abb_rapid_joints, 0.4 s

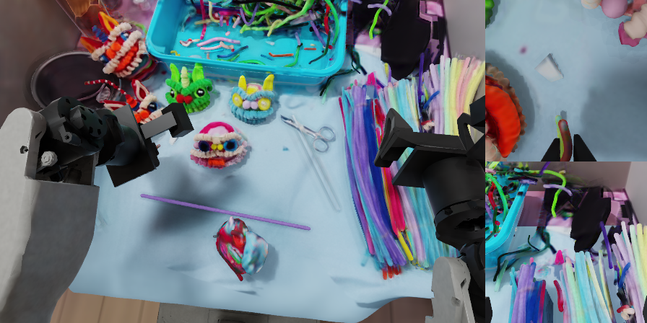R joints 30 -3 -3 125 -4 -26 1, 448 -253 153, 93 -1 -36, -2 -100 -1, 89. L joints -15 6 -9 -116 -83 39 82, 413 158 46, 29 -5 -96, -85 -47 -23, 8. Camera 253 -38 510, 31 6 -95, 9 -100 -4
T_ROB_R: MoveAbsJ [30.4,-2.7,-3.4,124.8,-4.1,-25.6,0.7], vmax, fine, tool0;
T_ROB_R: g_MoveTo 89.1;
T_ROB_L: MoveAbsJ [-14.7,5.7,-9.2,-116.4,-82.9,38.6,82.4], vmax, fine, tool0;
T_ROB_L: g_MoveTo 8.3;

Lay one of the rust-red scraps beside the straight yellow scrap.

T_ROB_R: MoveAbsJ [30.2,-2.7,-3.4,124.9,-4.2,-25.9,0.6], vmax, fine, tool0;
T_ROB_L: MoveAbsJ [-18.9,1.9,-5.8,-115.8,-82.9,37.3,79.0], vmax, fine, tool0;
T_ROB_L: g_MoveTo 4.1;
